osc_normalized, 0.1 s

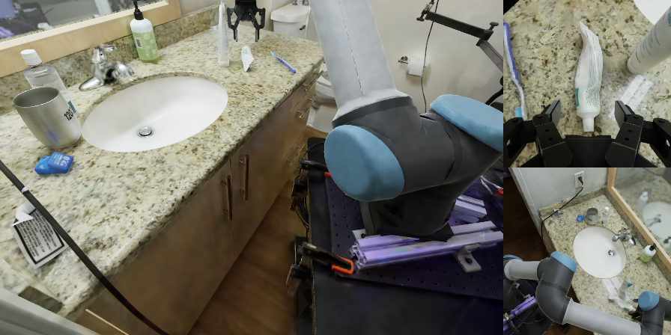R 432 -595 63, -11 43 -89, 97 24 0, 64. Camera 297 349 372, 7 -69 -72, -99 -13 4

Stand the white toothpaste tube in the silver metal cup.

[-0.003, 0.012, -0.028, 0.000, 0.000, 0.000, -0.50]
